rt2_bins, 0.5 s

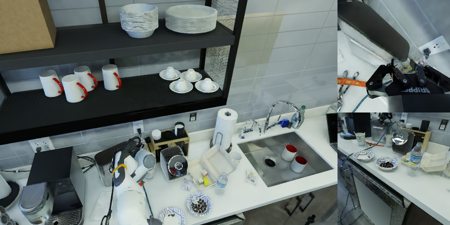R 891 -8 215, 77 19 -61, 57 -65 51, 60. Camera -65 18 1287, 75 -20 -63, -26 -97 0

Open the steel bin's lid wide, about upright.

0 126 128 132 128 128 128 82
